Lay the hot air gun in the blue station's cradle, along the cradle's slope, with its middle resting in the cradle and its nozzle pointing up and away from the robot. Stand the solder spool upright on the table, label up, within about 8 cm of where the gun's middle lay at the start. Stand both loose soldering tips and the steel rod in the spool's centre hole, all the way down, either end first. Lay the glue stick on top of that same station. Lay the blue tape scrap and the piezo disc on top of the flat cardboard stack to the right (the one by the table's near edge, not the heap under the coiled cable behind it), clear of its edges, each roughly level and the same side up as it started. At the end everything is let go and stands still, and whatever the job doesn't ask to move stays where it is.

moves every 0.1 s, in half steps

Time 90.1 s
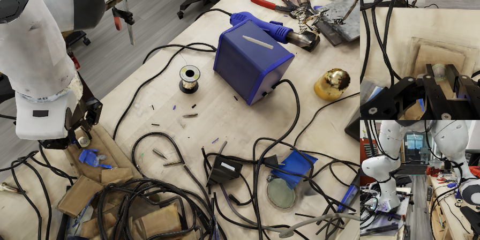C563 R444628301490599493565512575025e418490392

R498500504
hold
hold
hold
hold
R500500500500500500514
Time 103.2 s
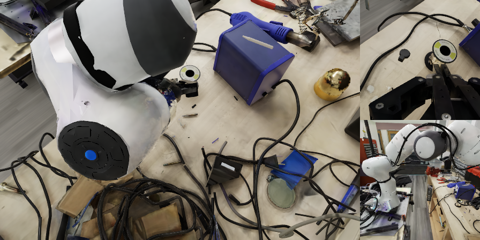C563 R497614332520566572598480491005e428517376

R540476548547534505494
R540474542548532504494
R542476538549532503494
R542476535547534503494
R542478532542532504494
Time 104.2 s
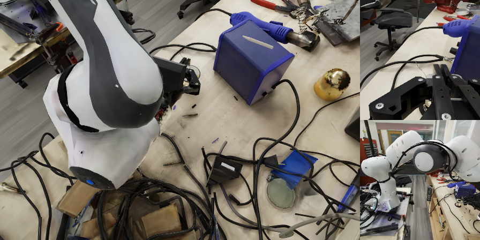C563 R504614346540531586591494460005e424526371

R524488516514518506494
R522492515511520506494
R524492513511520506494
R521492510508516506494
R518488505506514506494
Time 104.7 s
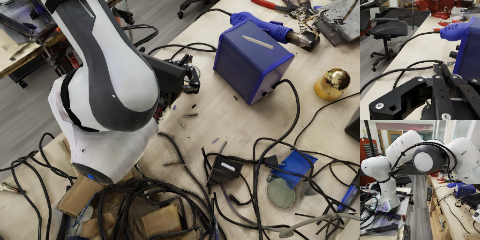C563 R505615349544525586589498455005e424526371

R517486500501512507494
R517484498500512506494
R516484496500510506494
R516484496500510506494
R511484497498508504494
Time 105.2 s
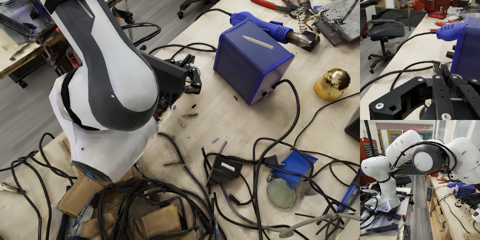C563 R507614349547525585588500452005e424525371

R506486500498504504494
R500490503
R500496503
hold
R500506500
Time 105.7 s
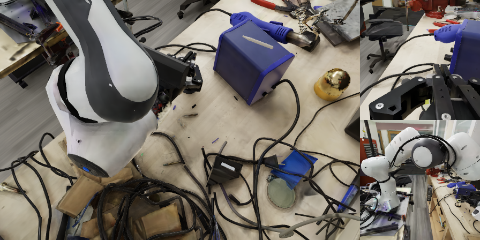C563 R507612349547526584587501451005e423522372

R500506500
R500504497
R500504497
R502504496
R502504496
R502502496
R502502496
R502502496
R502502496
R502502496
R500502497
hold
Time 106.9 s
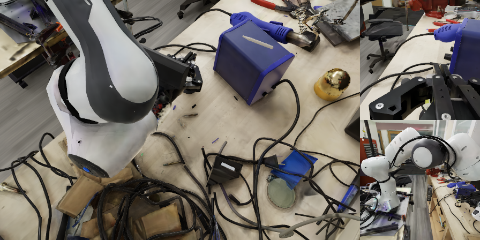C563 R507613349548526584587501451005e423522372

hold
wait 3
R499504501
R499510501
R499516501
R499520501
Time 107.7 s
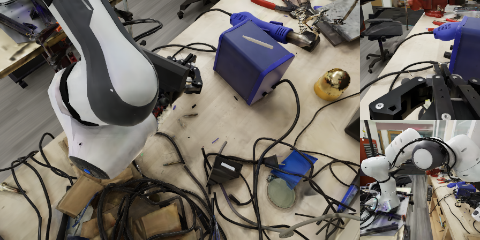C563 R507614349548526584587501450005e423524371

R500522500
R499522499
R499522499
R499522499
R499522499
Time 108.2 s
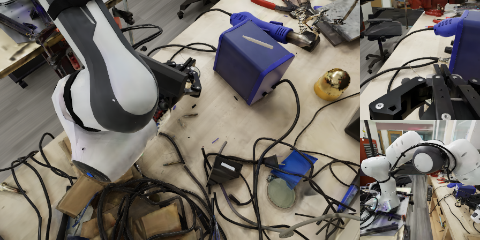C563 R507618349548525584587501450005e424527371

R499522499
R497524497
R497524497
R499518499
R500514500
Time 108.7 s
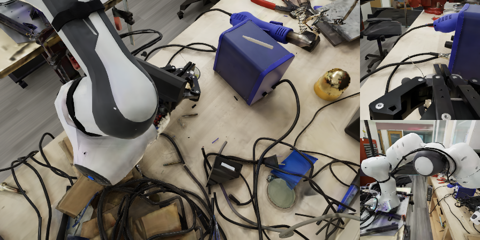C563 R507621348549525584586501450005e424529370

R499508501
R499506501
R499504501
R499504501
R497504503
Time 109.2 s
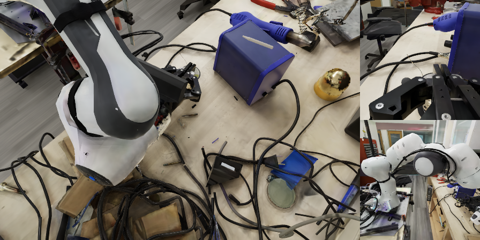C563 R507621348548525584587500450005e424530370

R496504501
R496504501
R496502501
R496502501
hold
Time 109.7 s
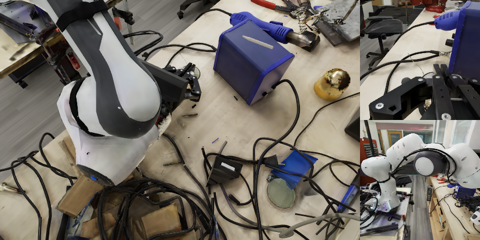C563 R507622348547526584587501451005e425530370

hold
hold
hold
R500498500501502499516
R500498500501502499516
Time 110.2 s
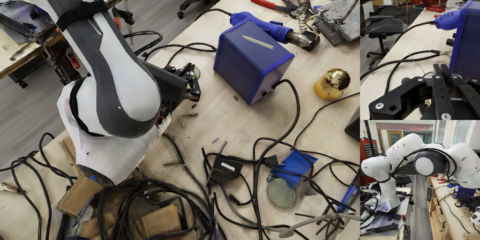C563 R507622348547526584587501451006e425530370

R500498500501502499515
R500498500501502499507
hold
hold
hold
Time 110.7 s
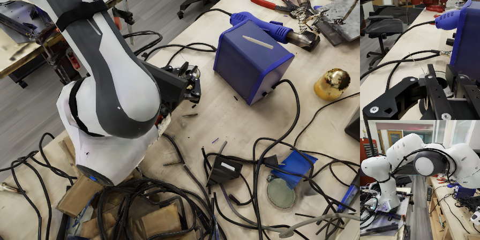C563 R507622348547526584587501451021e424530370

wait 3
R503498503
R499484496
R496470487
R492462477493492498500
R488456470486482497500
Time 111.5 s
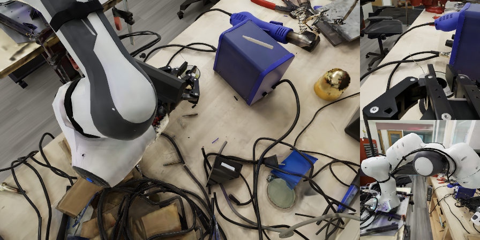C563 R506620347547526584587499451021e424529370

R488464470473472501500
R487478471463466505500
R491490479456464509500
R492496483450466512500
R491500479447468511500
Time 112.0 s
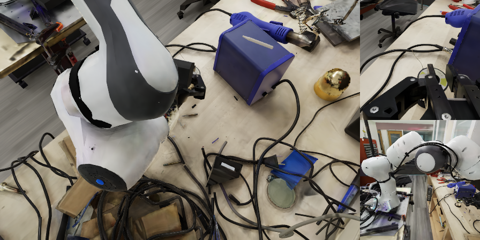C563 R505616343533543584594491467021e427526372

R488502476445468509500
R484500477445468509500
R479502478446468507500
R476500478448466506500
R474498478450464503500
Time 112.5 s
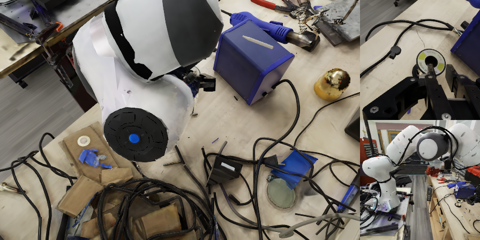C563 R505617338518568571598486489021e432517378

R474496475452460502500
R474496475456458500500
R474496473458456499500
R475496471460454499500
R475496468462452501500
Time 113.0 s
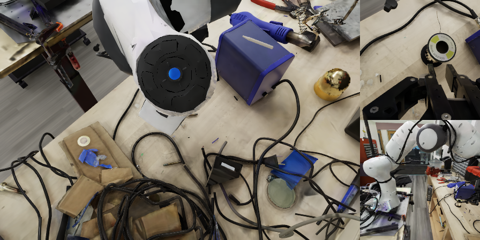C563 R503618333504583555597484518021e435510384

R475494465462452501500
R477494464463452502500
R478492463465450501500
R477492461466450502508
R478492460466450502508
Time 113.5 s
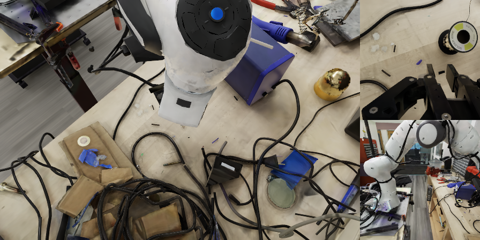C563 R501619328493592539589488545023e437506387

R477492458472448497506
R478490457478446491500
R477490456486446488500
R476490451489444488500
R476492449493444490500
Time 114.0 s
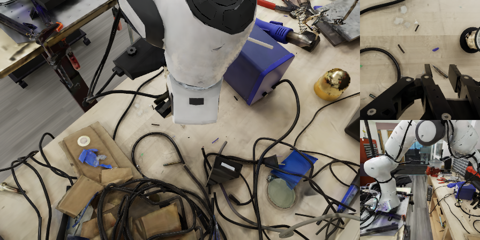C563 R498620320488596525567489574029e437504389

R480494447496442493500
R486496444497442497500
R493498440497442497500
R496500438497442500500
R496504435497442500500
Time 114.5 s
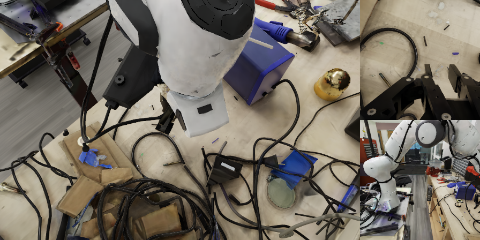C563 R494620313484597519537488592029e436506387

R494504433494442497500
R496504432493444493500
R497506433490444487500
R499506432489444483500
R499510438488446481500
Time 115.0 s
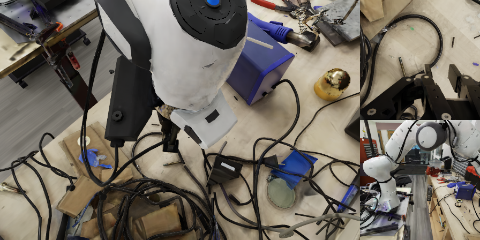C563 R492621303485598510503490599029e434509384

R497514445488446481500
R496526449491448481500
R494530453490450484500
R497530459492458486500
R499530465492466488500
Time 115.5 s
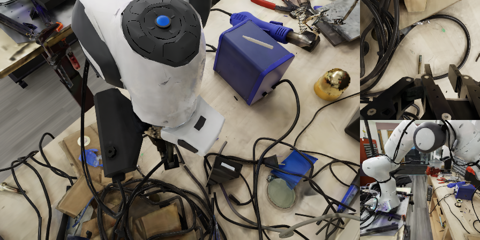C563 R490626296494600504475495597029e430510381

R503526472493472490500
R505522476493476493500
R506518478494480494500
R508516479494482494500
R506514478494482494500
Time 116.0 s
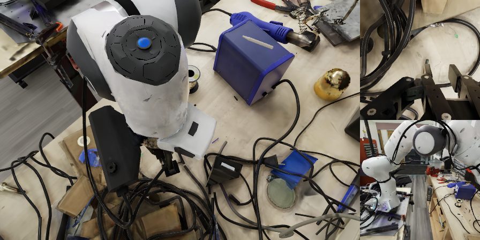C563 R489631294498600503464496593029e428512378

R506514478493484496500
R506512478493486496500
R506508480494488497500
R506502483494492497500
R507498485494494497500
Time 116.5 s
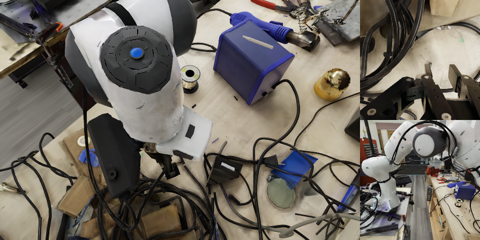C563 R489633293500600503459498591029e427513377

R507496485493494498500
R507496485494494500500
R506498486494496500500
R506498489
R504500490
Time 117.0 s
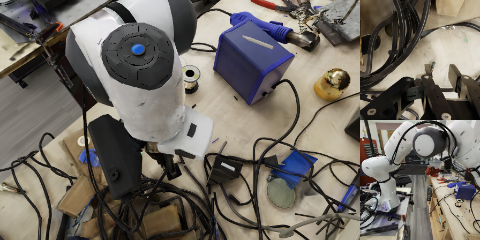C563 R490633291500600500457500590029e427513377

R503500494
R502500496
R502500496
hold
hold
hold
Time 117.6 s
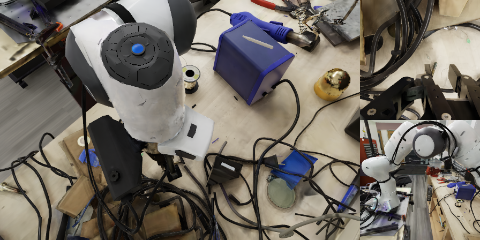C563 R490633291500600500457500590029e427513377

hold
hold
hold
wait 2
R500510503501498501492
R501518501501498501492
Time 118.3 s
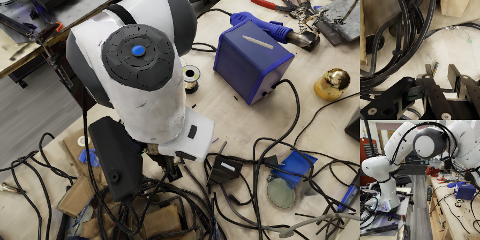C563 R490633290500600500457501590027e427514377

R500524500501498501494
R501522499
R501520499
R503518497
R503516497
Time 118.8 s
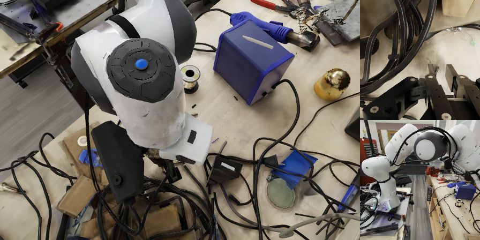C563 R490637291500600501457499590021e428516376

R503512497
R503510497
R504506496
R504506496
R504506496
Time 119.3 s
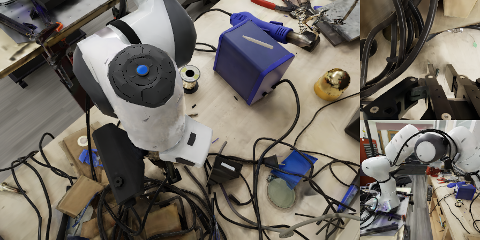C563 R490639291500600501457499590021e428518376

R504506496
R504506499
R504506499
R504506499
R504506499
R503504497
R501504499
R501504499
R499504499
R499504499
R499504499
R497504500
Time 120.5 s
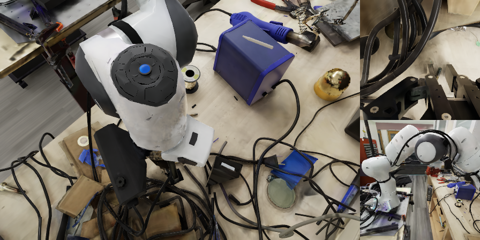C563 R490639290500600500456500590021e428518376

R497504500
R497504500
R497504500
R497504500500500500478
R497504500500500500478
R497504503500500500481
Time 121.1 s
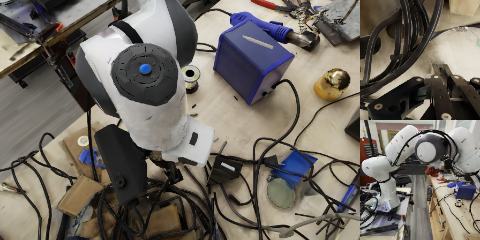C563 R491639290500600500456500590006e428518376

R497504503501500499491
R496498504501500499495
R496498504501500499495
R496498504
R496498504
R496498504
R496498504
R496498504
R484496507
R473496509
R462494512
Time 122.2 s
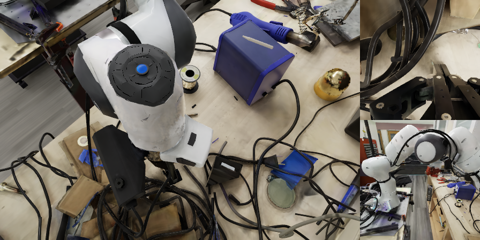C563 R490639289501600499456501590004e428518376

R453494514
R460490519
R470486521
R483466522
R492444521
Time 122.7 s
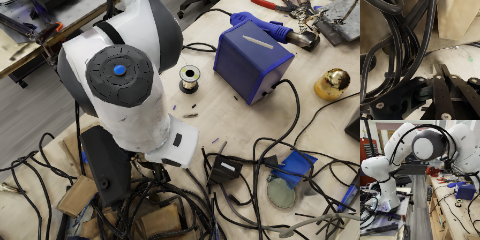C563 R485638289501600499456501590004e425515376

R499426525503512506496
R505414531504522510496
R508420540505538514496
R510430543507546519496
R512442544508552520496
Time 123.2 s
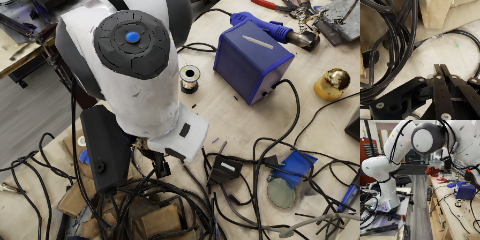C563 R486629291496600500467499594004e427510379

R512450541507556521496
R515452536507558521496
R516452532507558521496
R519452532507558521496
R522454529505558520496
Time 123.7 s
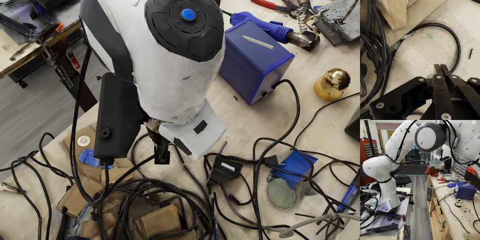C563 R488623298484598507503494600004e433510382

R523460527504558516496
R525466529503560511496
R525468529501560507496
R522470532501562504496
R520468536503562503496
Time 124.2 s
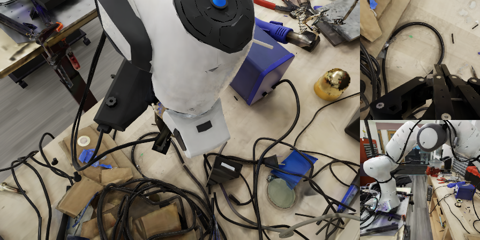C563 R491619302482598512533495594004e436510384

R520464541504560504496
R519460549510560502496
R520456553514558498496
R517456558520556498496
R514458561523556501496
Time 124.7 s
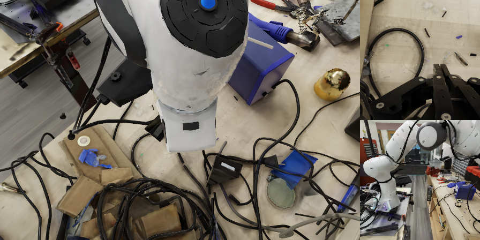C563 R496617309490597523565489575004e436509385

R513462565525556503496
R511466567527556505496
R513468568531554506496
R513468565532552508496
R513468565534552509496
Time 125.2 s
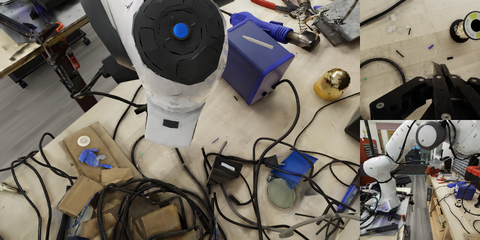C563 R498615318498592539585481549004e435509384

R516470563532552511496
R518472560534552512496
R520474561534550512496
R520478561536550512496
R518478560538548511496
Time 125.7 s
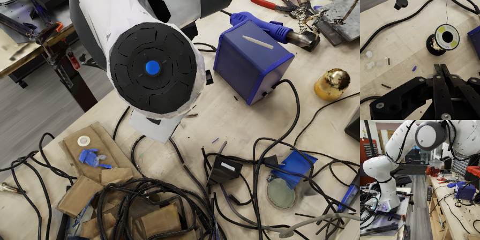C563 R501613327508584554596480518004e434509383

R517478558542546512496
R516476560545542512496
R516476557548540510496
R520474553549536508496
R520472547554534507496
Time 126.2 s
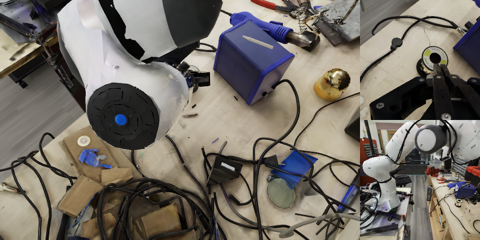C563 R502613337519569570598484490004e432513380

R522472543555532506496
R522472537555530503496
R523474533557528501496
R522474532557528498496
R522476529552526497496
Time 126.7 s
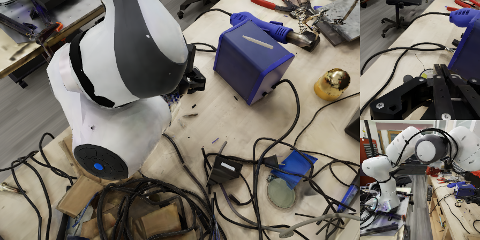C563 R504613343533545583594490468004e429520375

R518476522541518497496
R517474520533516499496
R518472519527514502496
R518470522523514503496
R516472526523516503496
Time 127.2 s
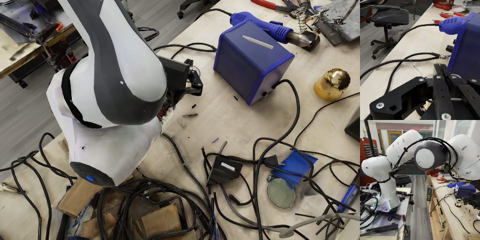C563 R506615345542533585590494458004e426525372

R513474529523516503496
R511476523518514505496
R508474517515510505496
R508470514510508504496
R510468510508506503496
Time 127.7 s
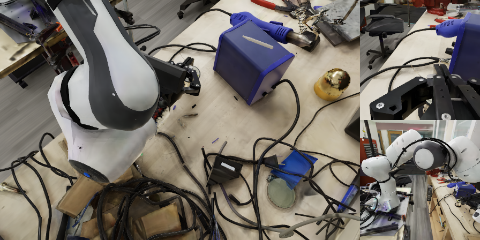C563 R506616348547527584588497452004e425524372

R510466510507504504496
R508466509507504504496
R505470509506502503496
R501478507
R497488506
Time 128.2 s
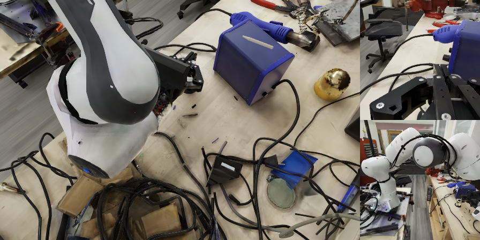C563 R508612349548526584587500451004e425522372

R497496503
hold
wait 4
R501508499
R501514499
R501516499
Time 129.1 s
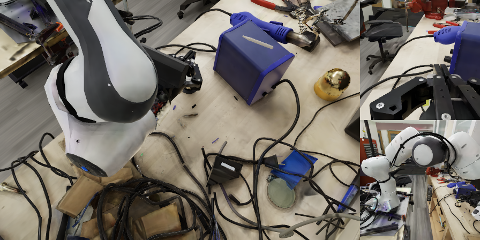C563 R507611349548526584587501450004e424521373

R500522497
R500526497
R500526494
R502528493
R502530490
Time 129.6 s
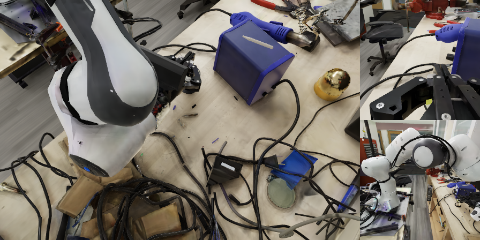C563 R507614350548524584587502450004e425523372

R502530487
R502532484
R502534484494500497496
R502532484494498497496
R503534483494498497496
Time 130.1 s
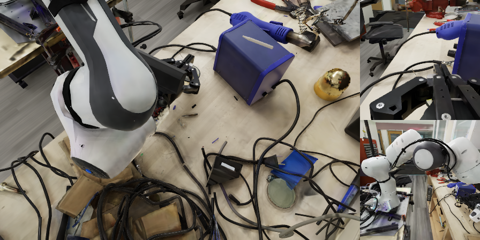C563 R507616350548524584587502450004e425525372

R503536483493498498496
R502536484493498498496
R502532484493498498496
R502526484493498498496
R502524484493498498496
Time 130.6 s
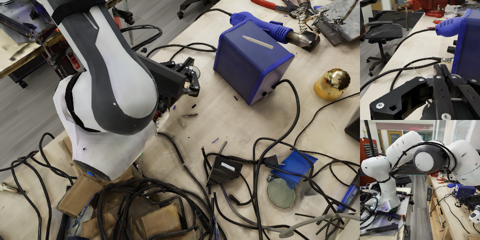C563 R507618350548523584586502450004e425527371

R500520486493498498496
R502520487493498498496
R500520489494498500496
R499516493
R499512499
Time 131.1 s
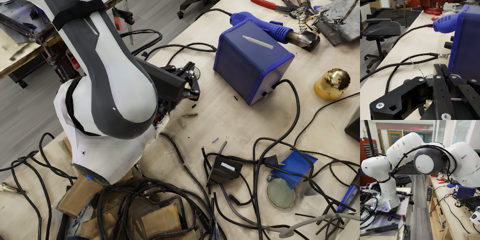C563 R507620348549524584586500449004e425528371

R499506501
R497504503
hold
hold
hold
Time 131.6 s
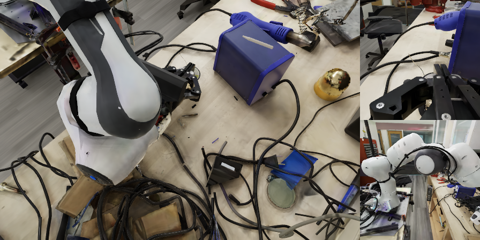C563 R507621348548526584587500451004e426529371

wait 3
R499496501
R499496501
R499496501
R499496501
R499496501
R499496501
R499496501
R499496501
R499496501
R499496501500500500518
R499496501500500500518
R499496501500500500516
R500498503500500500508
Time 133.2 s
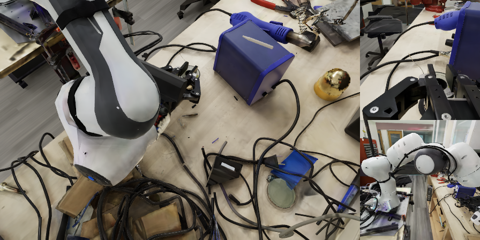C563 R507621348548526584587500451021e425529371

R501500504
R500500506
R501500504
hold
hold
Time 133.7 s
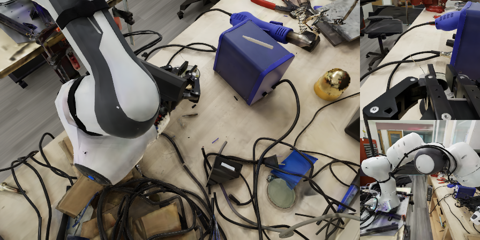C563 R507621348548526584587500451021e425529371

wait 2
R499486493
R495472489
R493466479494506508500
R494464473491512517500
R495472472484520529500
R499482476479526536500
